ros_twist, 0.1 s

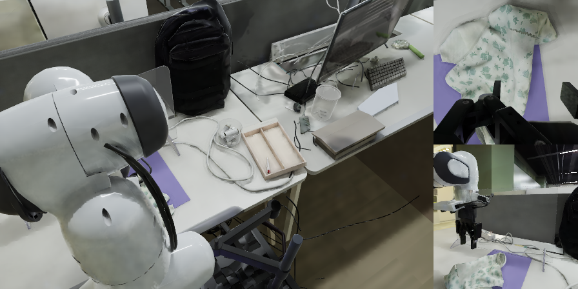R 385 -9 145, -2 -1 -100, 17 99 -1, 70. Camera -211 -25 981, 58 -33 -75, -50 -87 0

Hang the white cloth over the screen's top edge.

twist: {linear: {x: 0.006, y: 0.000, z: -0.031}, angular: {x: -0.01, y: -0.01, z: -0.03}}
gripper: {position: 0.070}
